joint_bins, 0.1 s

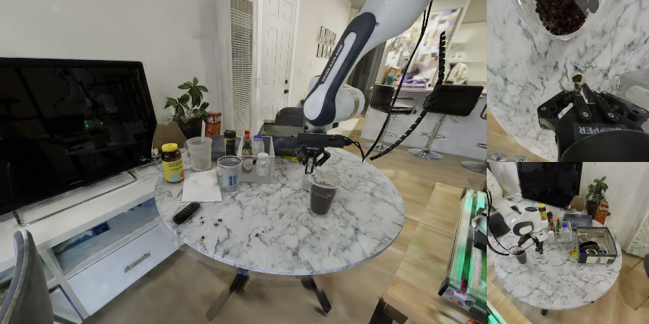R joints 28 26 -22 -136 24 160 43, 487 19 75, -1 -2 -100, 85 53 -2, 17. Camera 158 645 442, 68 -58 -45, -65 -76 0

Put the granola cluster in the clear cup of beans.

128 128 128 128 128 128 128 48
